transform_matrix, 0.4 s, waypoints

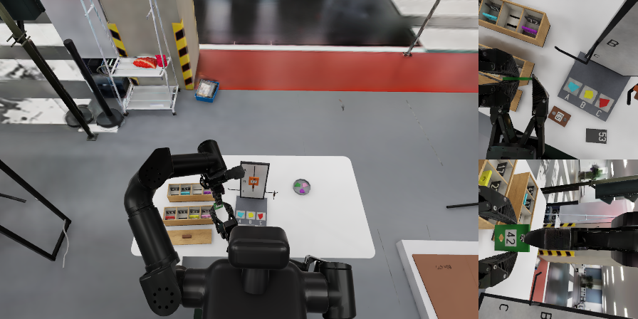R 418 156 151, 90 40 -17, 41 -91 0, 44. L 417 156 189, -3 0 -100, -91 -42 2, 5. Camera -123 37 1324, 57 2 -82, 4 -100 0
right matrix: 0.155 0.410 0.899 0.418 0.073 -0.912 0.403 0.156 0.985 0.003 -0.172 0.151; gripper: 0.044
left matrix: 0.418 -0.908 -0.027 0.417 -0.909 -0.418 -0.001 0.156 -0.010 0.025 -1.000 0.189; gripper: 0.005

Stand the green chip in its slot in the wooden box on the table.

right matrix: 0.157 0.410 0.899 0.418 0.073 -0.912 0.403 0.155 0.985 0.002 -0.173 0.150; gripper: 0.060
left matrix: 0.416 -0.909 -0.026 0.417 -0.909 -0.416 -0.004 0.156 -0.007 0.026 -1.000 0.188; gripper: 0.000
